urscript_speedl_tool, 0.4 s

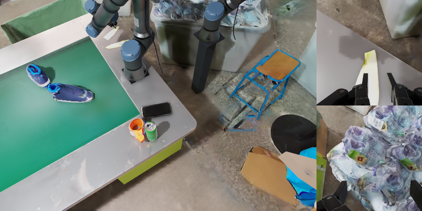R 179 686 1536, -27 87 41, 85 1 53, 88. L -371 1045 1253, 19 87 45, 92 0 -39, 28. Camera 1106, -4 87 49, 100 4 0

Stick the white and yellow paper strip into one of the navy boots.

speedl(in_tool([0.000, 0.000, 0.000, 0.00, 0.00, 0.00]), a=5) # right
rq_move(0) # right
speedl(in_tool([0.000, 0.002, 0.002, 0.00, 0.02, -0.01]), a=5) # left
rq_move(173) # left
